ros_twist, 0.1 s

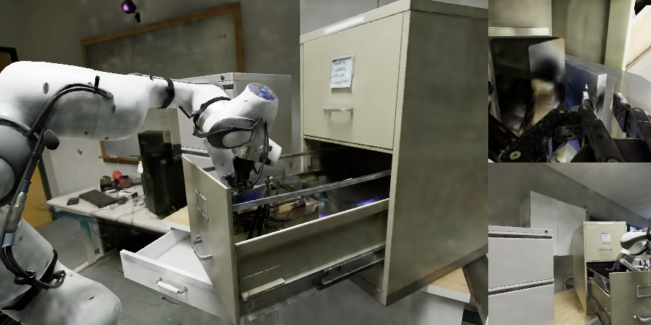R 470 -90 314, 31 48 -82, 43 70 57, 29. Camera -168 -551 589, 81 54 -24, 54 -84 -5

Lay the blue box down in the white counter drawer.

twist: {linear: {x: -0.001, y: -0.001, z: -0.035}, angular: {x: 0.00, y: 0.00, z: 0.00}}
gripper: {position: 0.030}
